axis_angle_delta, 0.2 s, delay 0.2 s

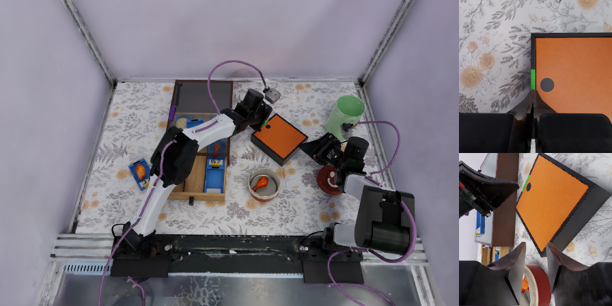R 332 -246 117, 81 47 -35, 3 -62 -78, 28. L 469 -106 84, 56 -56 -61, -71 -70 -1, 0. Camera -174 -3 966, 49 3 -87, 1 -100 -2

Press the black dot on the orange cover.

right position: 0.0 0.0 0.0; gripper: 2.8
left position: -0.6 -1.2 0.6; rotation: -0.34 -0.13 -0.93 3.0
